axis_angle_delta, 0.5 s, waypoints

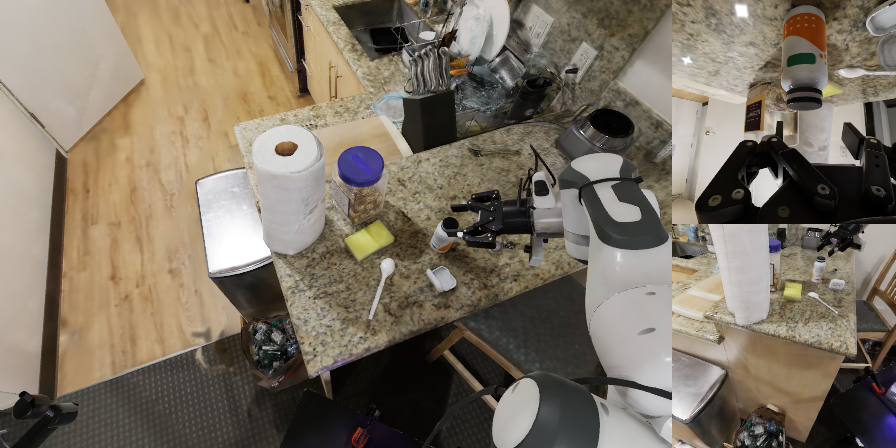R 600 103 132, -7 84 -54, -100 -9 -1, 67. Camera 102 179 804, 49 21 -85, 39 -92 0

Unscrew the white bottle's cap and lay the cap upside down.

position: 0.4 0.1 -1.7; rotation: 0.99 0.12 0.01 20.4; gripper: 6.6
